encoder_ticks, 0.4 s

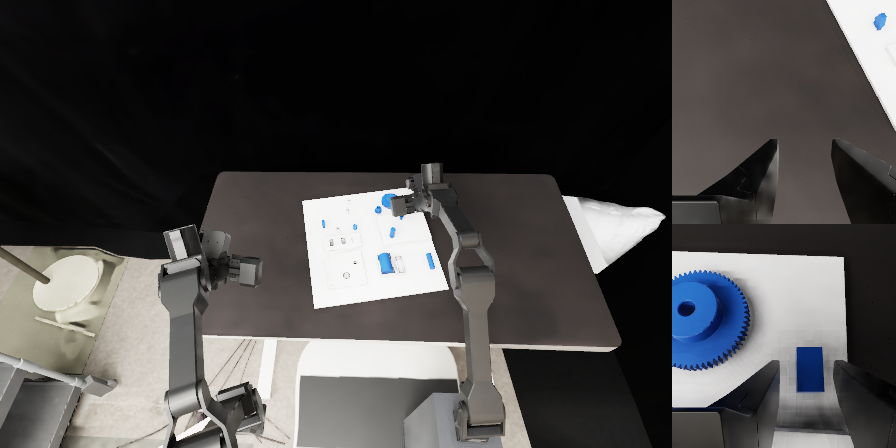R joints 5 146 121 -29 -5 -6, 625 -182 32, 59 14 -80, 22 -98 -1, 27. L joints 19 67 59 -44 18 21, 309 301 209, 66 -10 -75, -14 -99 0, 27. Camera -95 24 945, 57 4 -82, 3 -100 -3
2104,3708,3430,1720,1991,1980,27,2267,2805,2720,1545,2250,2285,27

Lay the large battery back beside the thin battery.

2114,3688,3521,1561,1996,1875,27,2267,2805,2720,1545,2250,2285,27
